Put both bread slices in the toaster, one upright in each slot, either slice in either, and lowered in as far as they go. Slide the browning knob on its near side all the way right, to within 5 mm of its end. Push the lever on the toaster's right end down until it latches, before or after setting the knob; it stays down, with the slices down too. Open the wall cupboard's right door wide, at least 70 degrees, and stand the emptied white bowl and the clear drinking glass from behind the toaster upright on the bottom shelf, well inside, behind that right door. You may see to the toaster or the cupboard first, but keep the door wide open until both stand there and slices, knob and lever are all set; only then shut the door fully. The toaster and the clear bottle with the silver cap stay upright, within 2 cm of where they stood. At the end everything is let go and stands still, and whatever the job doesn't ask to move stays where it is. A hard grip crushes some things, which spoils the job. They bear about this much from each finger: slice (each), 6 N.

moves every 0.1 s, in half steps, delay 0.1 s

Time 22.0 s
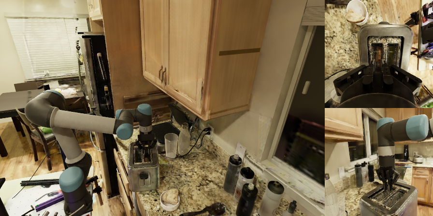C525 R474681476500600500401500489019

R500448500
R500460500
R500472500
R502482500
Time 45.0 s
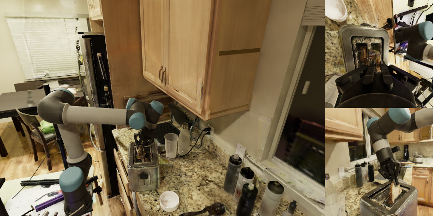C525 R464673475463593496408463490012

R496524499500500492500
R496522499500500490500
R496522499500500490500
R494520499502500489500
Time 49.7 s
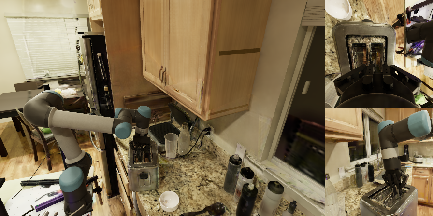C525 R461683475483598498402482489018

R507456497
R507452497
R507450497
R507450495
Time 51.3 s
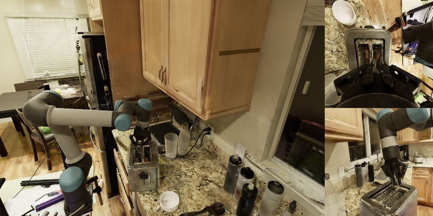C525 R463672474483598498402483489018

R511506473510502498500
R522510443519502494500
R532516410532502488500
R538520381541502480500
R540522360545502471500
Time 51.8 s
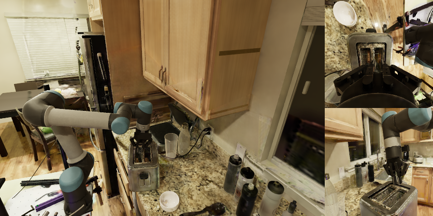C525 R465673468485599505402485489018

R540522350544502463500
R535520353537502458500
R529516366529502460500
R521512396520502466500
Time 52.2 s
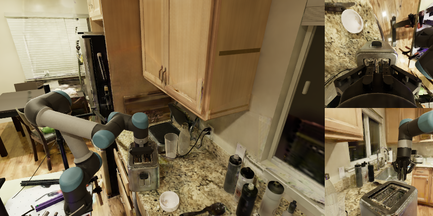C525 R470675451498597523401501488018

R513510430512502477500
R507506460508502486500
R502506481505500493500
R500504492
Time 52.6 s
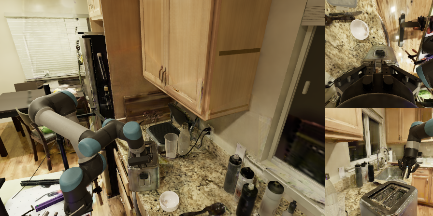C525 R472676441509595529401513490018

R500504498
R500504500
R500504500
hold
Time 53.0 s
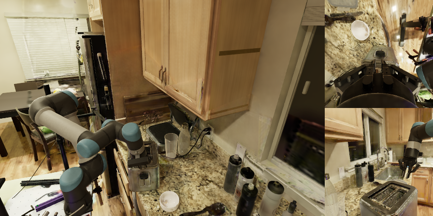C525 R472676440510595530402514489018

hold
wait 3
R500512502500500500482
R499524504500500500482
R499536506500500500482
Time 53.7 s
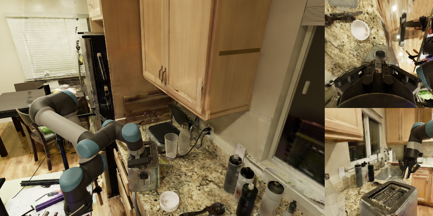C525 R472677440510595531402514489018

R499542506
R500546508500500500490
R500548508
R500550508
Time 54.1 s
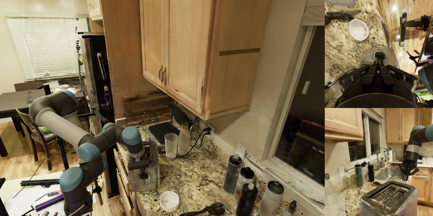C525 R472681441510595530402514489001

R499544506
R499544506
R499544504
R498546502
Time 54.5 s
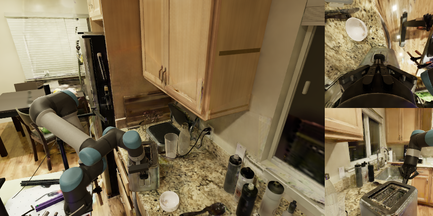C525 R472687441510595530402514489001

R498548502
R500550502
R500548502
R500544502
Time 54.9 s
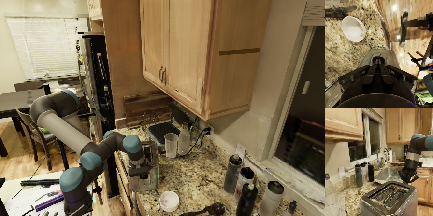C525 R472693441510595530402514489001

R500542502
R500538502
R500536502
R500532500
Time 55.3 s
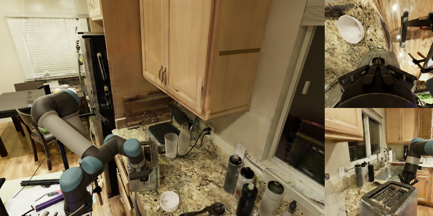C525 R472698441510595530402514489001

R498530500
R498526500
R498524502
R498522502
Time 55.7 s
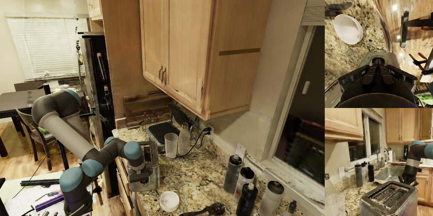C525 R472701441510595530402514489001

R498522502
R500520500
R500518500
R500516500
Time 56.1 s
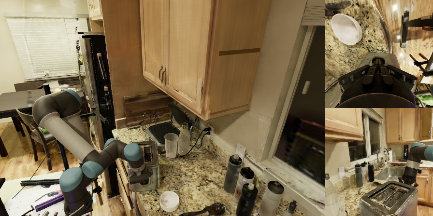C525 R472704441510595530402514489001

R498514502
R498512502
R498512502
R498512500
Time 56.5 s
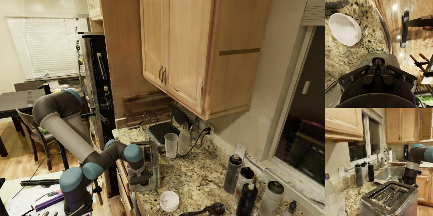C525 R472705441510595530402514489001

R498512500
R498508500
R498508502
R498508502
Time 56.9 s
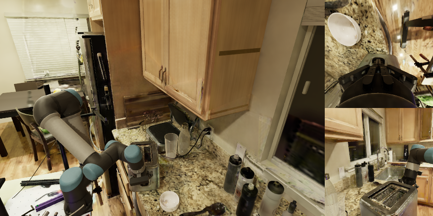C525 R472706441510595530402514489001

R498510502
R498510500
R498510500
R498510500
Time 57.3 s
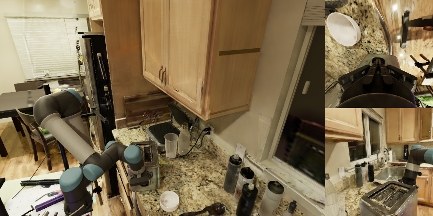C525 R472707441510595530402514489001

R498510502
R498508502
R498506502
R498504500
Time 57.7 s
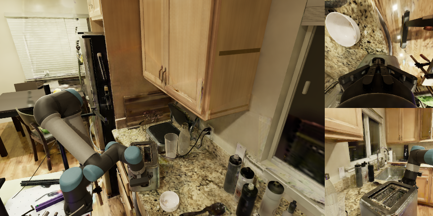C525 R472708441510595530402514489001

R498504500
R498504500
R498504500
R498504500
R498504500
R498504500
R498504500
R498504500
R498504500
R498504500
R498504500
R508482498501496496499
R526428495503486485499
R546354493507472472499
R554284494507458460499
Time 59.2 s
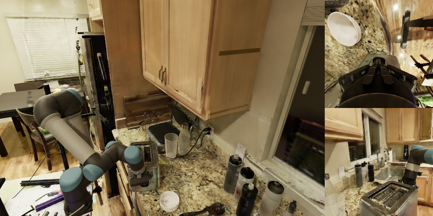C525 R473705441512594531402516488001

R548250497507454452499
R535296499505462460499
R519330502502470467499
R509390504500482480499
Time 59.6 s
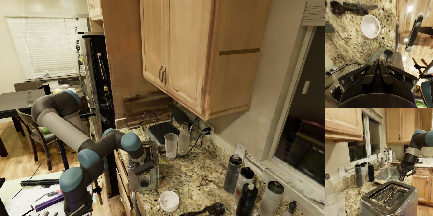C525 R479681441521591537410532472001

R505432503500490488499
R502462502499494494499
R502478500
R500488500
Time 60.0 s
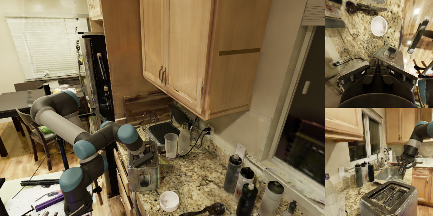C525 R480671441525589538414538467001

R500492500
R500494500
R500496500
hold
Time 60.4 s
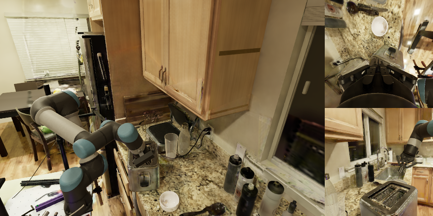C525 R480670441525589538414538467001

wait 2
R503496504500498498499
R512480510495490497499
R529456525486476492499
R547424544477460488499
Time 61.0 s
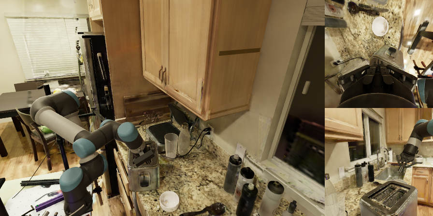C525 R481668441525589538415539465001

R566394569468444484499
R584362596461428479499
R596336628456416472499
R601314666453406466499
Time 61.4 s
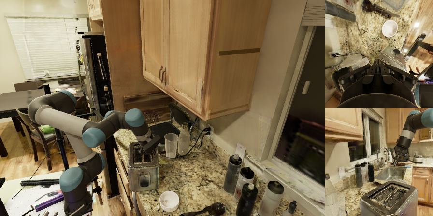C525 R488656448524592532427538444001

R578352640462426473499
R573340669461422469499
R565328699460418463499
R548364664470434471499
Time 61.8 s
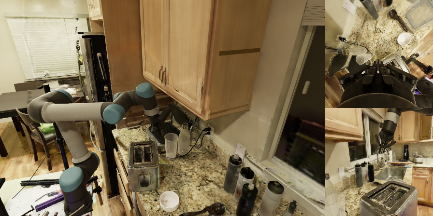C525 R498636466526594524456533417001

R538346698467426466499
R521334726468422459499
R512368687474438468499
R494356713474432462499
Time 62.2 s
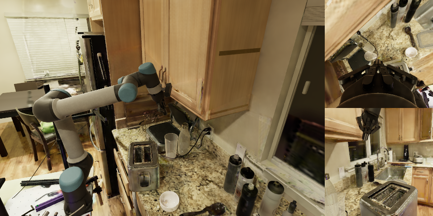C525 R503617489533592520489525404001

R475352727474432460499
R476384682480446469499
R458380693481444467499
R445384692483446467499
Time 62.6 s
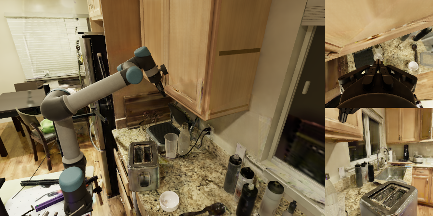C525 R502600514542589520518514403001

R436388687486448468499
R435400667488454470499
R444424631490464478499
R462452587493476485499
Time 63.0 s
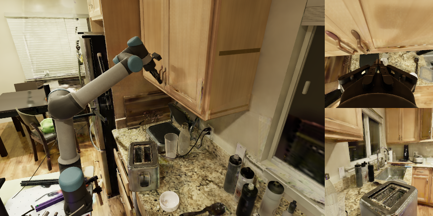C525 R495586536549584525539504408001

R477474551497486493499
R489490529497492496499
R497500515
R500504508
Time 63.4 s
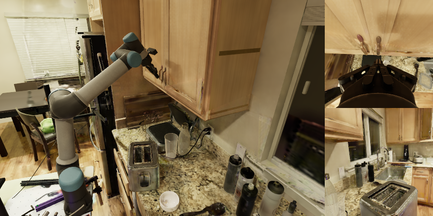C525 R491580543551582527547500412001

R501506506
R503506504
R502504502
hold
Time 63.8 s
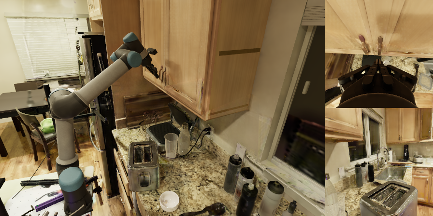C525 R491581544551582527547500412001

hold
hold
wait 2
R506502501500502500527
R513504504500502500527
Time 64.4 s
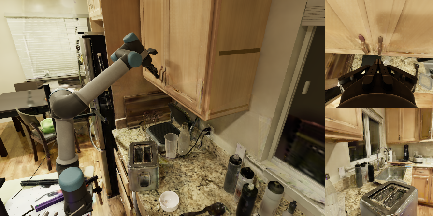C525 R491581544550582527547500412001

R517506505500502500527
R520506506500500500527
R520506506500500500520
R520506506502500500506
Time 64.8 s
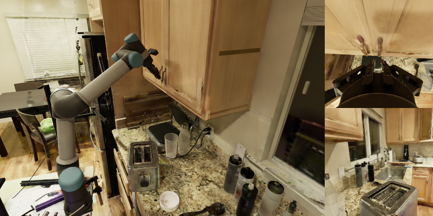C525 R492582545550582527547500412025

R518506507
R518504507
R515504505
R515504505
